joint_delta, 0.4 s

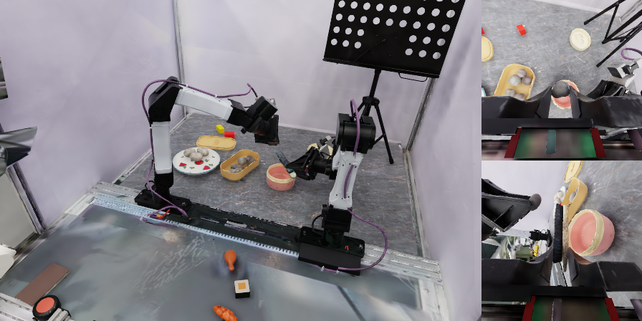R joints 5 92 20 45 -66 42, 245 -117 103, 29 94 -17, 33 -27 -91, 32. L joints -58 94 68 -15 -36 -44, 299 -27 176, 82 -21 -53, -9 -96 25, 38. Camera -778 -256 817, 79 26 -56, 32 -95 0

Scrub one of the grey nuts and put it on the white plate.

R500500500500500500468 L438525432700426542462
